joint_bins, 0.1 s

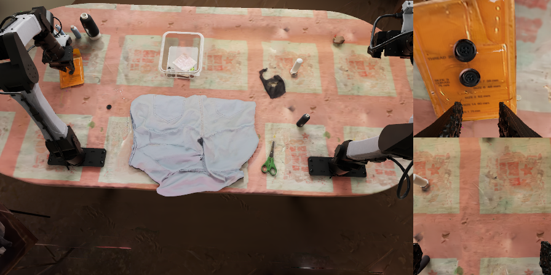R joints -14 77 99 -84 -6 -12, 275 -514 306, 47 -1 -88, -1 -100 1, 94. L joints 14 111 82 -61 1 6, 344 552 51, -1 -2 -100, 13 -99 2, 31. Camera -266 -6 962, 35 1 -94, 4 -100 0

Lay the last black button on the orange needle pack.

128 128 128 128 128 128 255 123 121 120 128 128 126 94
